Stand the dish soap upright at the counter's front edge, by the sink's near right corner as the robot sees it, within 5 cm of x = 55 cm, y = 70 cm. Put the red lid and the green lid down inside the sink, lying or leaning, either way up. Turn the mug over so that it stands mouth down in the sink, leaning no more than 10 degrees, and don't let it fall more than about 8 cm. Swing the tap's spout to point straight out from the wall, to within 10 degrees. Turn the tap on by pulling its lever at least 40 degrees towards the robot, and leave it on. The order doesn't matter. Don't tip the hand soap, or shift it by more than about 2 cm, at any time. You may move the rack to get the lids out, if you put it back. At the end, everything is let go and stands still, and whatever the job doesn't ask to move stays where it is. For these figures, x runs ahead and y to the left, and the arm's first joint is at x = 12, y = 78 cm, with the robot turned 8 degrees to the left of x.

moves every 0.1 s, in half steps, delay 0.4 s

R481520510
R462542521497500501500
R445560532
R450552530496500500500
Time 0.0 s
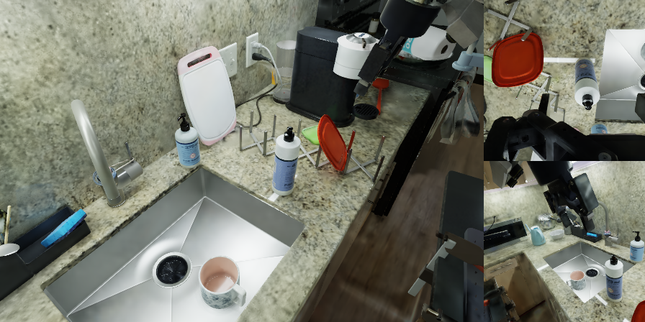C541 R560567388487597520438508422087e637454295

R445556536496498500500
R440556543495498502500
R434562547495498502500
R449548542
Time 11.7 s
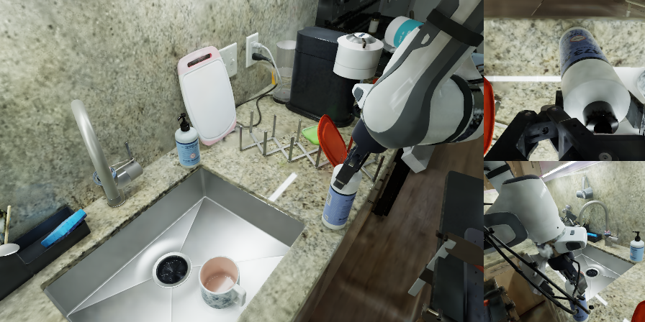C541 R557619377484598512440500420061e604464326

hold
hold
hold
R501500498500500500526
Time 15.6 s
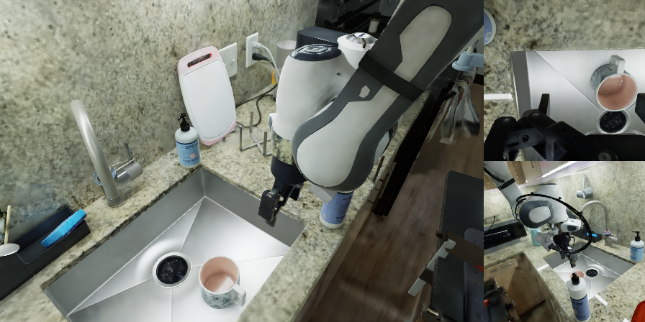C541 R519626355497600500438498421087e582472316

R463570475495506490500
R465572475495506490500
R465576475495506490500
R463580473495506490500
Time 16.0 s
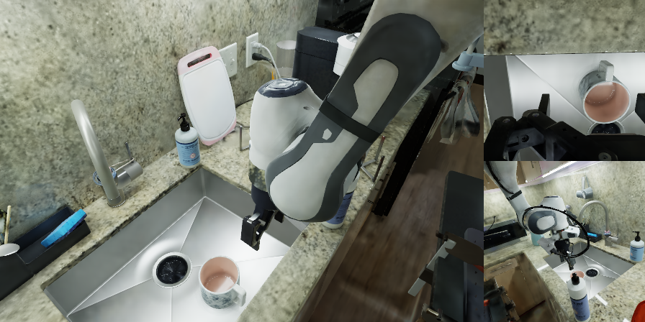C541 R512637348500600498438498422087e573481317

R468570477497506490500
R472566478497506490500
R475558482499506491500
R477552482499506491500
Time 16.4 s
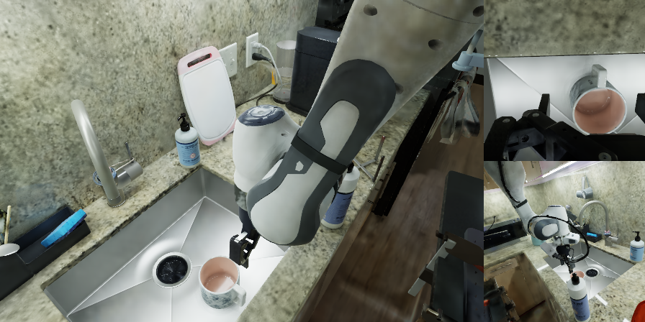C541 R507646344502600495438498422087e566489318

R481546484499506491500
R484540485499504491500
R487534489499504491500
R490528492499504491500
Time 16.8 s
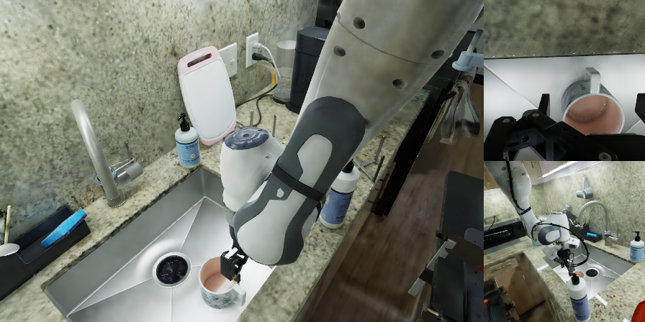C541 R503655341504600494437498422087e561497318

R492526493499506491500
R493526491499506491500
R494526489499504491500
R495522490498504493500
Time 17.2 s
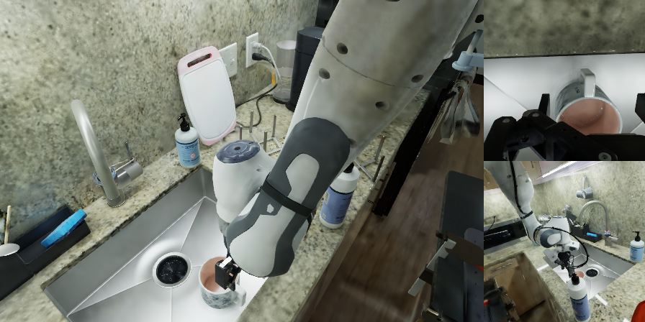C541 R501660339505600494437498422087e559502317

R498516493500504494500
R500512496500504494500
R501508498500504494500
R501508498500504494500
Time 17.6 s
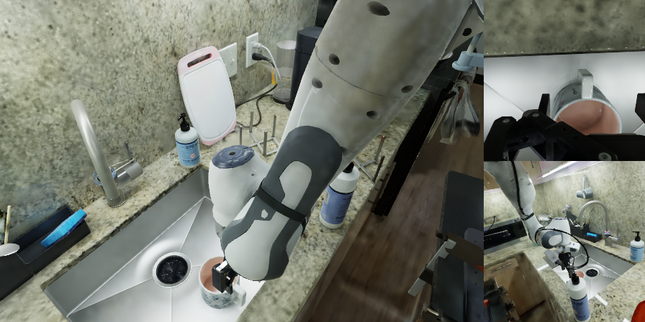C541 R500662339505600493437498423087e558504318

R503508497500504494500
R503508497500504494500
R503506499502502494500
R501502503
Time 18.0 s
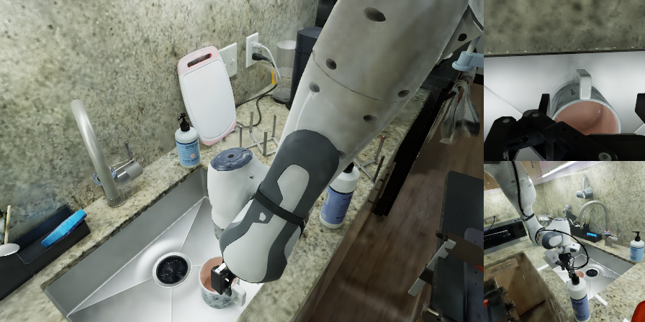C541 R499663338505600493436498423087e557505317

R500500504
R502498505
R503498503
R503500503
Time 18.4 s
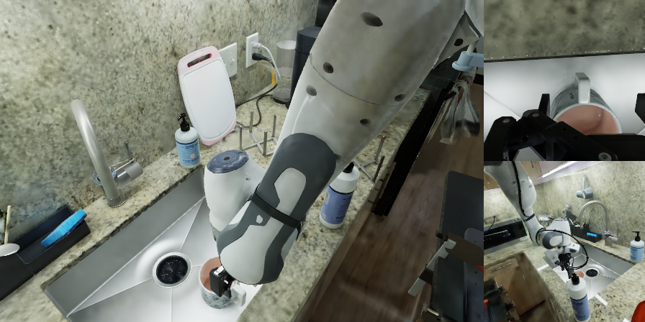C541 R499664337508599492435499424087e557506317

hold
hold
hold
R503522497501498503460
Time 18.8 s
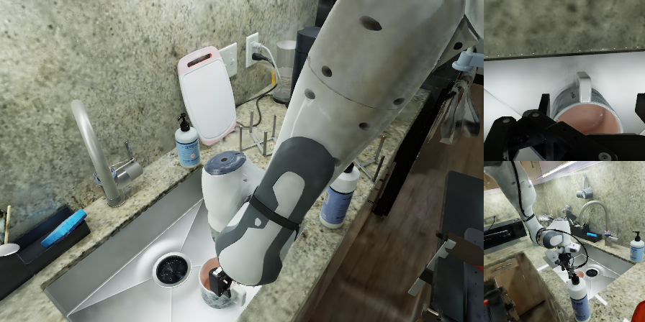C541 R499664338508599493435500424087e556506316

R504538495502498505460
R504550495504496506461
R498544495505496509471
R491540494505496509480
R487534495505496510490
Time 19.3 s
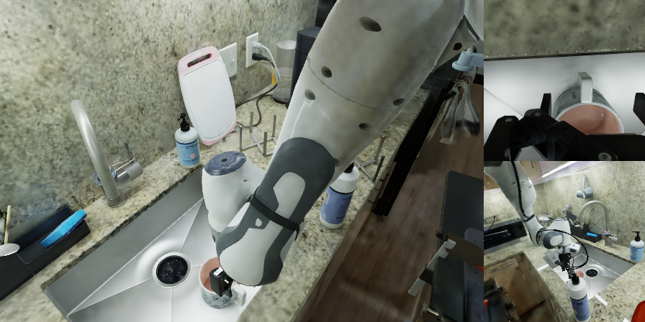C541 R500665338509599493435500424079e556507316

R487530495503498510500
R488528497503498510500
R488526497503498508500
R488524497503498508500
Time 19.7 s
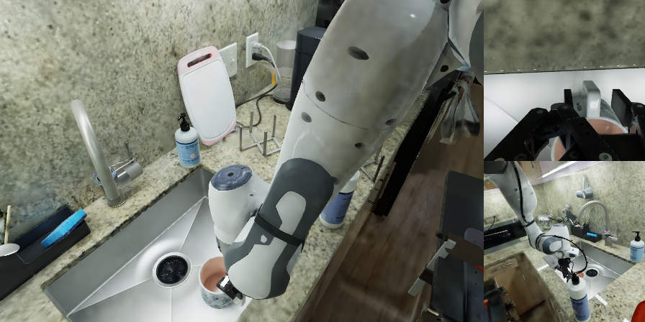C541 R502671337508600495436501423045e555511316

R488524497503498510500
R488522497503498510500
R488516497503498508500
R488510497502498507500
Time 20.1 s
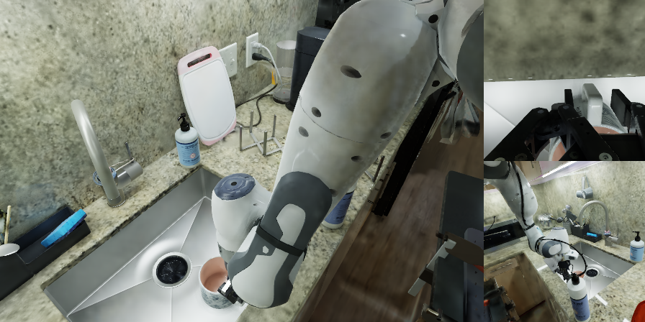C541 R502675337507600496437501422044e554514316

R487504499502498507500
R487502499502498507500
R489502500502498507500
R490502498502498507500
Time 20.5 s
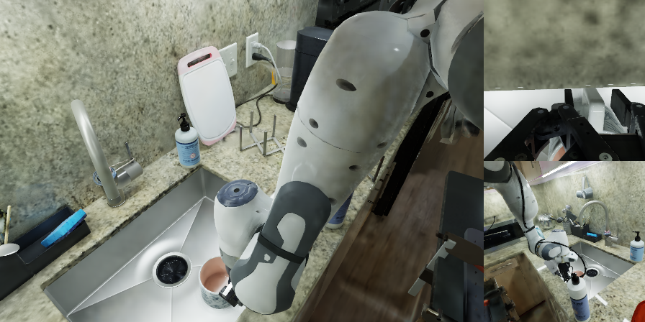C541 R502677336506600497437501422044e553516316

R493502497
hold
hold
hold
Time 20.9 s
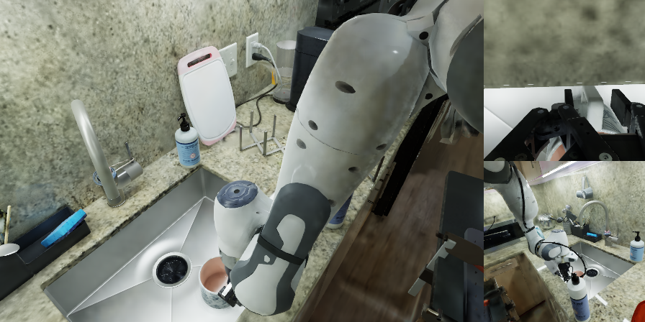C541 R501677337505600498437501422044e553516316

R504498501
R504498501
R504498501
R504498501
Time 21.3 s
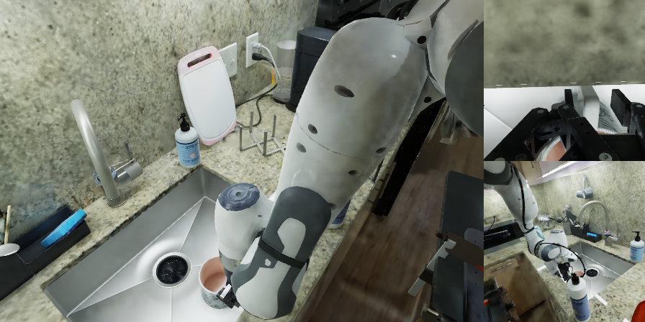C541 R500678336503600498438500422044e553517316

hold
hold
hold
hold
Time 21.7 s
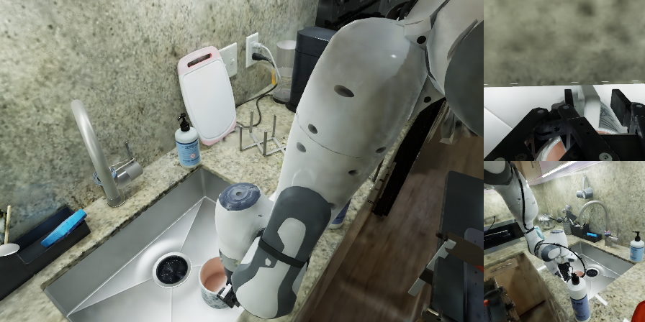C541 R500678336503600498438500422044e553517316

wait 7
R501496498500500500460
R501496498500500500460
R501498498499500497460
R500498500500500500468
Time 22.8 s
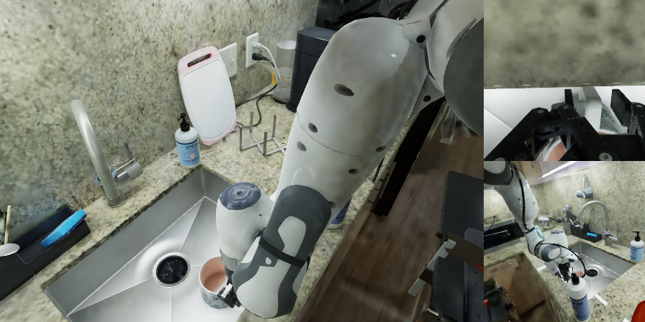C541 R500678336502600498438500421044e553517316

R501500498499500497478
R501500498499500497484
R501500498499500497484
R501500498499500497484
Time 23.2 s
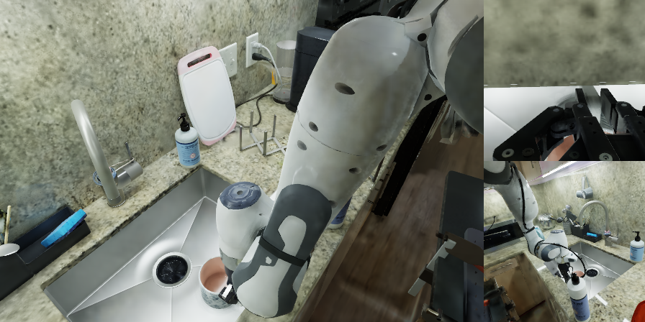C541 R500678336502600498438500421019e553517316

hold
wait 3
R493472497492514493490
R486444492485526488490
R480418490479536481490
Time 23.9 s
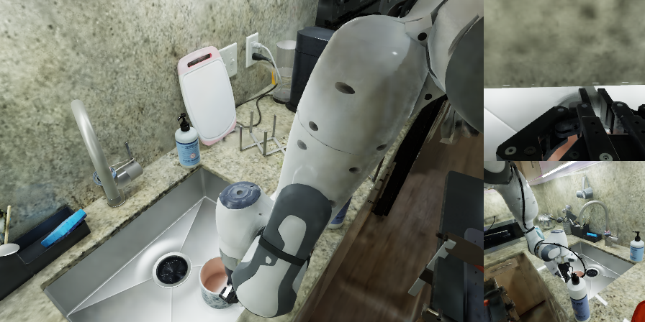C541 R501677336503600498438500421015e553516316

R473400492478542480490
R469396490475546482490
R468402489474546483490
R465424486472546485490
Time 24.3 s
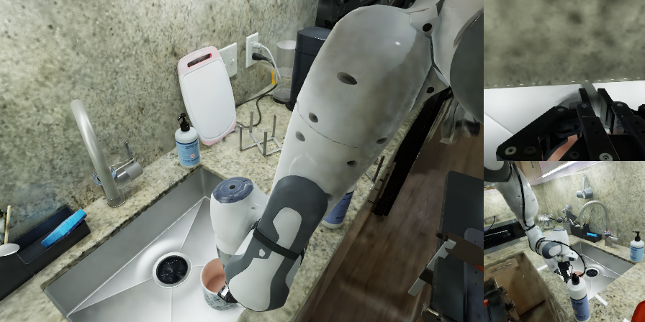C541 R501675335508599493434500425015e554514316

R460444482468546488490
R452472479467546491490
R447492477465546495490
R441508475465544497490
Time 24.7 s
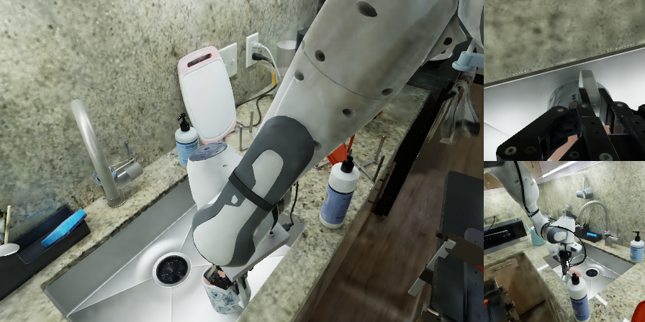C541 R498660333516596477421499439015e557507319

R437518475462544498490
R435524474462544498490
R432524476460546497490
R431524477460546497490
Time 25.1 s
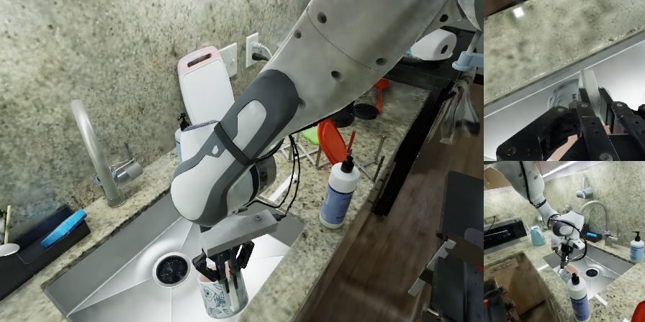C541 R493652328514589458410494457015e559507324

R431522477461546495490
R431522477461546495490
R431522477459546495490
R433520478459546495490
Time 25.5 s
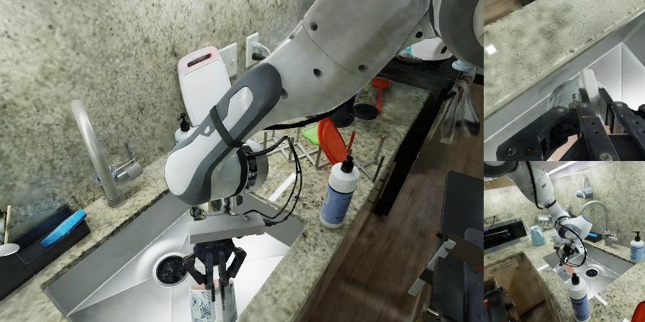C541 R486653323505579439404487476015e560514331

R435520479459546495490
R435522479459546495490
R437520480457546494490
R437520480455544493490
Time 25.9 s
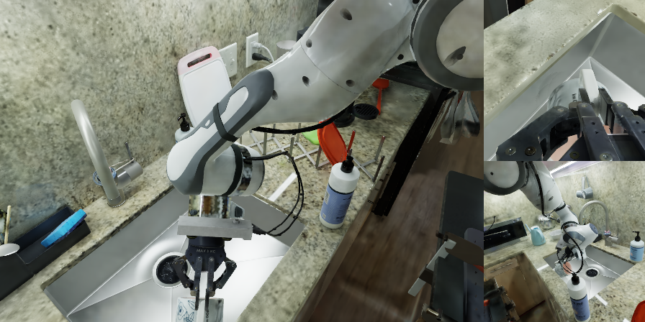C541 R478653318492566425401485497015e561523337

R439520480456544491490
R440522483456544491490
R444524484458544492490
R458530497462536492490
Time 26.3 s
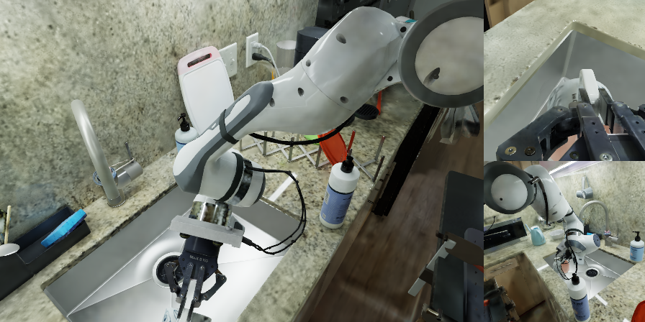C541 R470654313477550416403487519015e562532341

R474534511468530494490
R491540529477520493490
R503544542483514495490
R511546549488510493490
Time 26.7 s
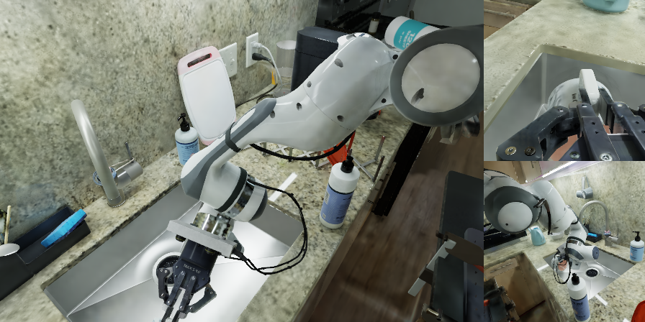C541 R463654309461533414408493538015e564542343

R517546550493508491490
R522548547501506487490e502528494
R523546539503504486490e497514492
R520540531506504485490
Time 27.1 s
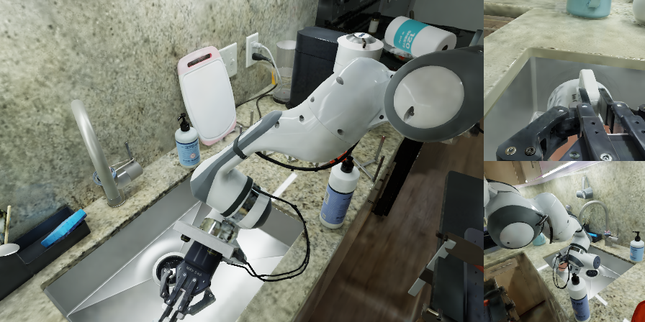C541 R462657312455525414411496546015e566549345

R512532518505502487490
R513528511505502487490
R513526511505502487490
R514526514505502487490
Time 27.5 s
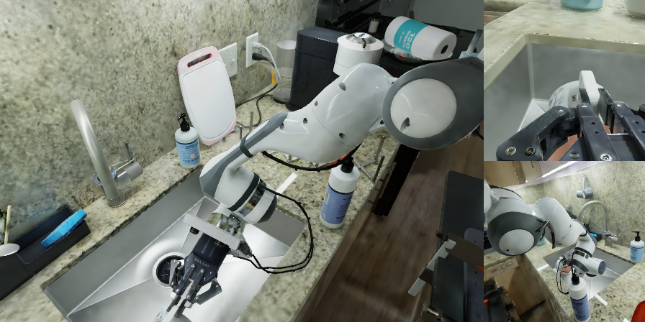C541 R464660319453525416412496548015e568552346

R514528518506502485490
R516528519508504486490
R515528517508504486490
R513526511506504485490
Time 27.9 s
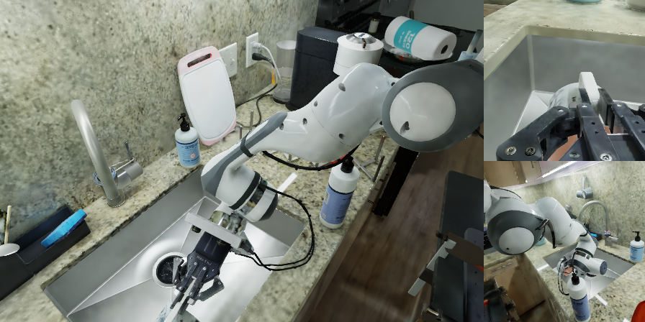C541 R465662321453528416412496547015e568552345

R512526507505504487490
R512526503503504486490
R510526502503504486490
R510526502503504486490
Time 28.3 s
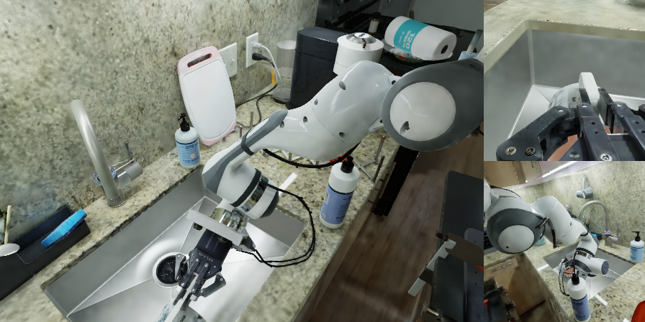C541 R466662323454530417412496547015e568552346

R510526502503504486490
R510524502503504488490
R511524500504502489490
R513524501506500491490e491496490
R511522498504500495490
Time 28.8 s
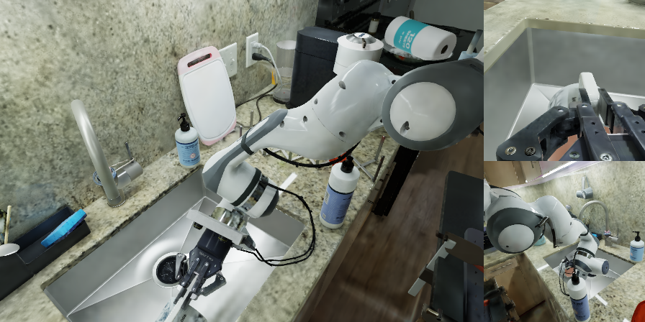C541 R466663324454530417412497548015e568551346

R509520495
R505514493
R502510494
R499504497
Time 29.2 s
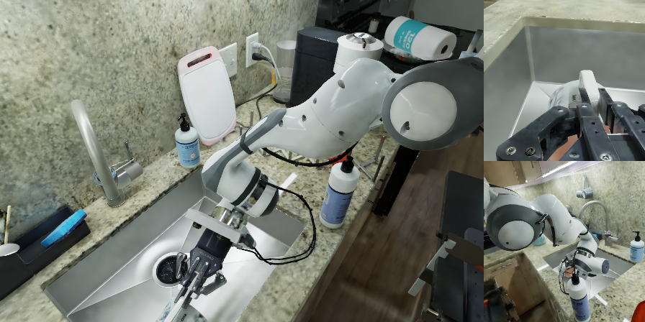C541 R466663325454533418413500549015e567550345

R500504500
R500504500
R500506500516500493490
R501508503529500486490
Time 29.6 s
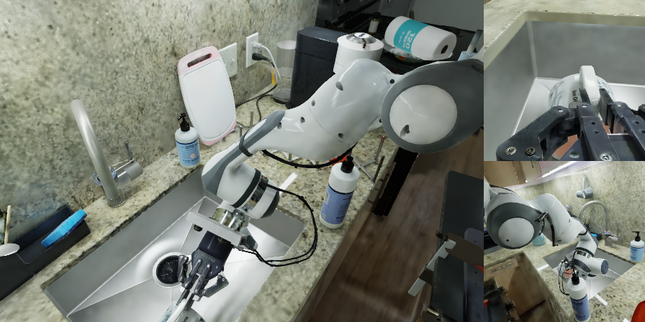C541 R467665324455534418413501549015e566550344

R501510503543500478490
R505510504551498473490
R509508504553498469490
R516508504553498469490
R518506503551500468490
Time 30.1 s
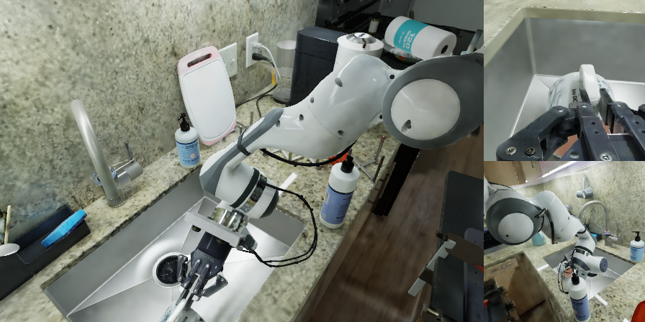C541 R467665324455540420413500549016e565546343

R520504504551500468490
R520504504551498468490
R520502504549498468490
R520502504548498470490
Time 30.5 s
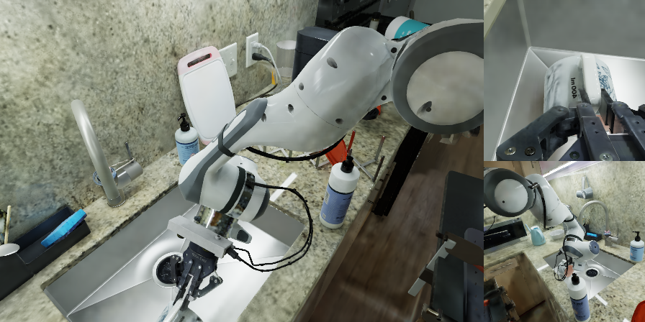C541 R466666325462564433413499549016e559534336

R520500504547498469490
R520500504546500471490
R518500503546500471490
R516500502546500471490
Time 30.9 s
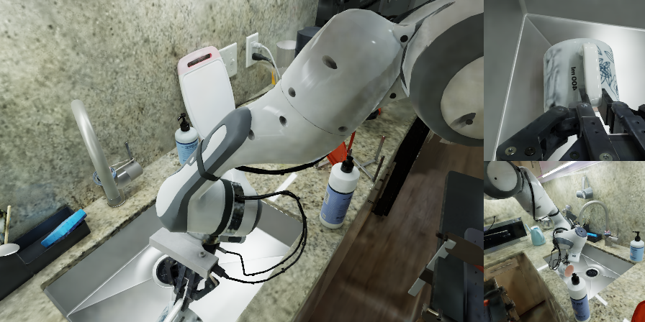C541 R466667326472584454413499549016e554525322

R514498501544500470490
R512500503541500473490
R514508503535500475490
R520514510512500485490
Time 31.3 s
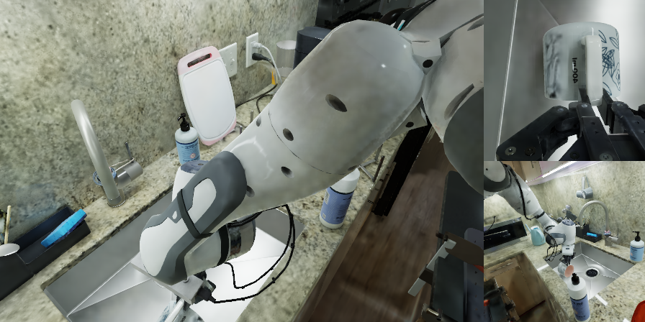C541 R467667327485596477413498549016e550522306

R524520516491500494490
R528522526470500505490
R530522529454500514490
R525516523444498521490
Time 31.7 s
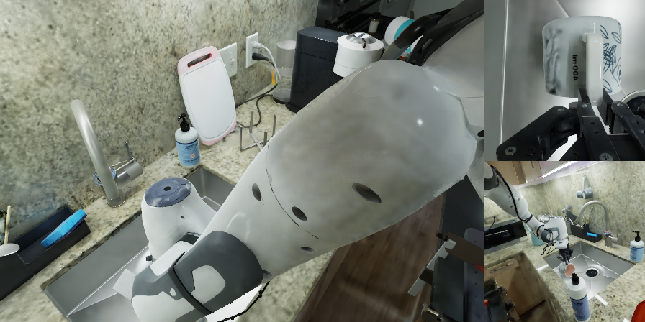C541 R467665327495600499413496548015e549523292

R518504514440496526490
R519504505440494526490
R516502498442494529490
R514500492440494528490
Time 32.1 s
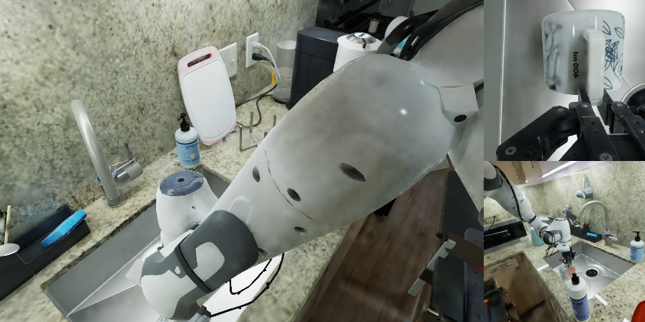C541 R471668333492599492413497550015e549523299

R510498491439494530490
R503502497447494526490
R495506507456496526490
R492518516470496521490e534560573
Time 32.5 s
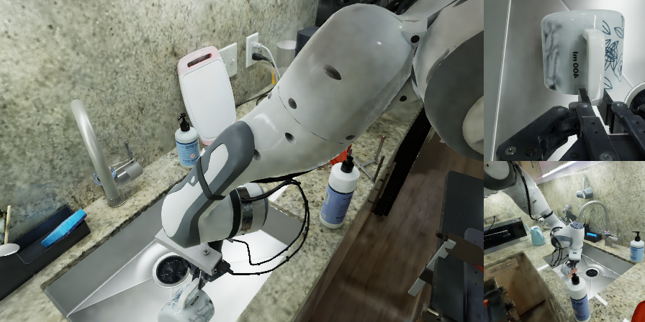C541 R475669339480593469414499551015e553522319

R492528520482496514490e525560553
R494538526493496508490
R499550530501496503490
R501558530507494498490
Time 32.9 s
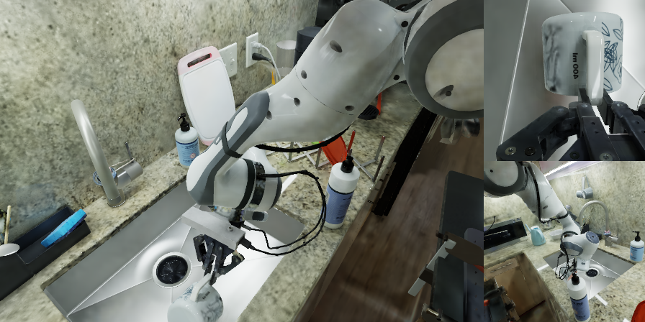C541 R480671342473582450413502550015e558525334

R505566532513494494490
R504570529513496494490
R498568521511496494490
R495560513509498495490
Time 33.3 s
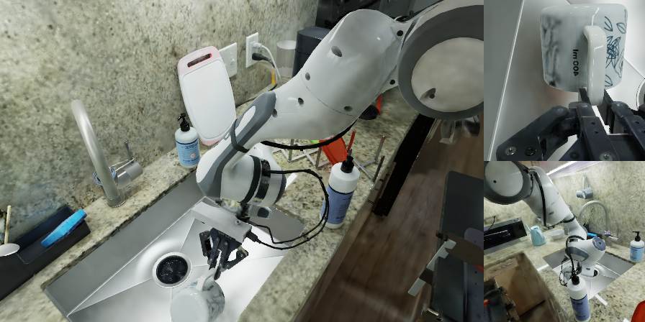C541 R482675348471581449414501551016e561530338

R489544506506498496490
R488538504
R485532500501500498490
R485530500501500498490
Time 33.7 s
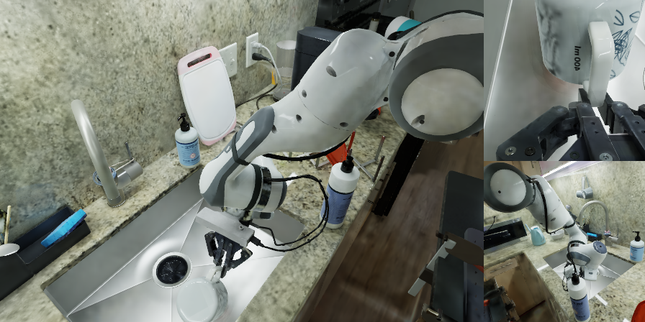C541 R485683353474585455413500549016e560535337

R487528501
R487528501501500498490
R487528499
R487526499
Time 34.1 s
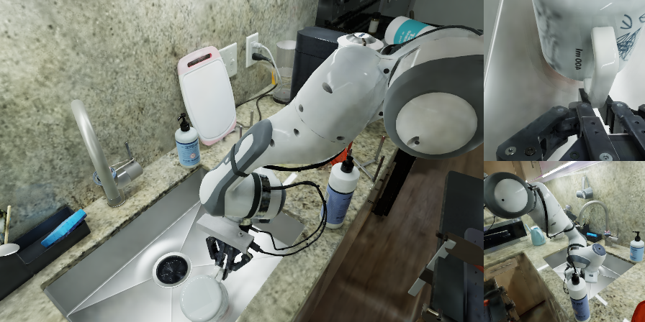C541 R486687354476587458413500549016e559539336

R486522499
R486516497
R484512496
R484508496
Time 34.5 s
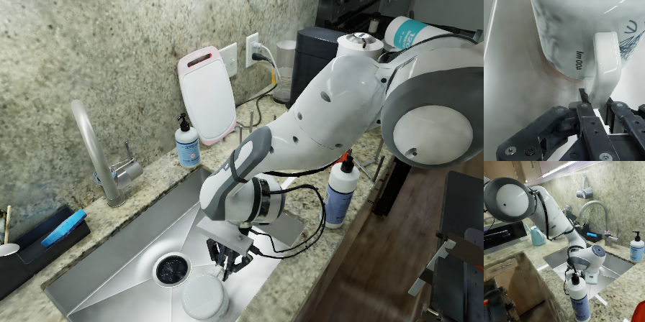C541 R486690355477588459413500549016e559542335

R484506496
R484506496
R487504495
R490502494
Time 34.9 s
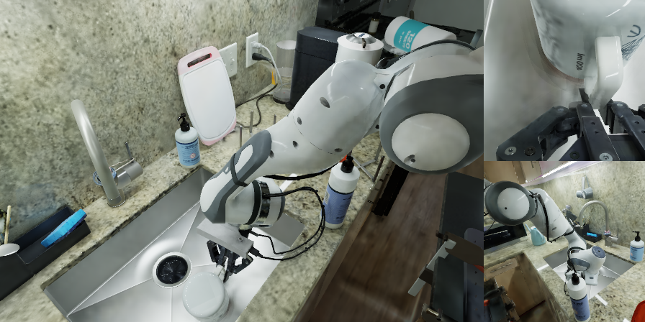C541 R486692355477588459413500549015e559544335

R492500493
R496498494
R499496497
R501494498
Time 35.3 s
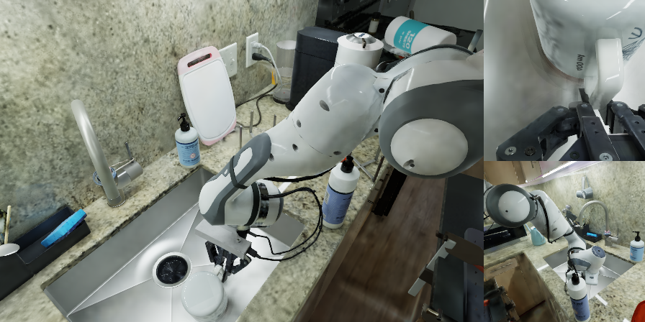C541 R485693355477589460413500549015e559545335

R503494499
R503494499
R500494500
R500494500
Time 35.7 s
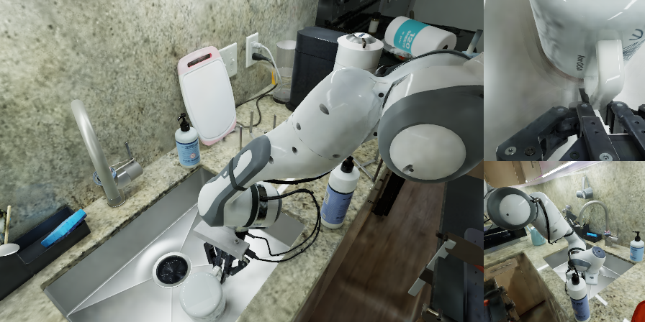C541 R484693354477588459413500549015e559546335

R500494500
R500494500
R500494500
R500492500503498499540
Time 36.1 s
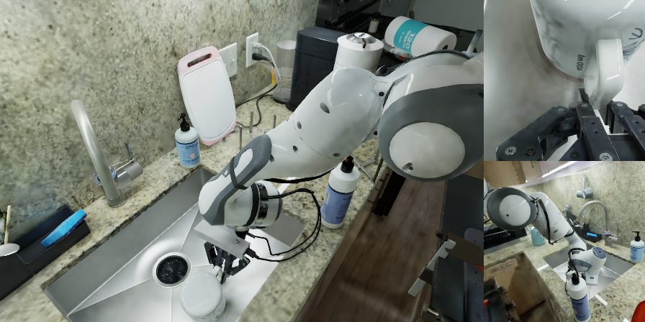C541 R484693354477588458413500549015e560547335

R502490501503498499540
R511458517503498499540
R523428530501500498540
R542402542501498496540
R556384550503496493540
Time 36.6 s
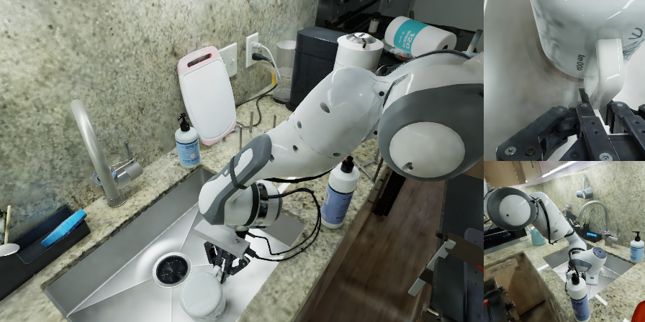C541 R484693355477588458413500549020e560546335

R572372552505494487535
R580368548507492481525
R587366547511492477516
R589366546513492473507
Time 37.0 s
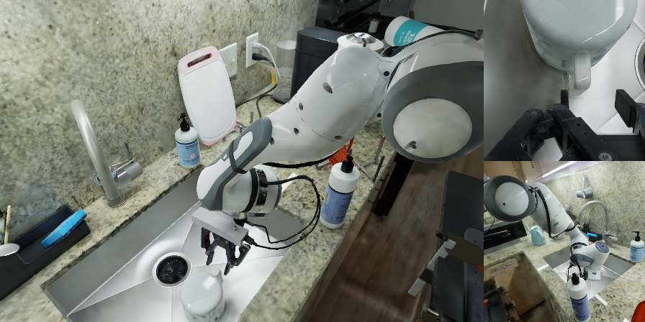C541 R483684360476588459413499550057e560539337

R588366543516492470500
R585366542516494470500
R582366543516494470500
R579366544515494472500
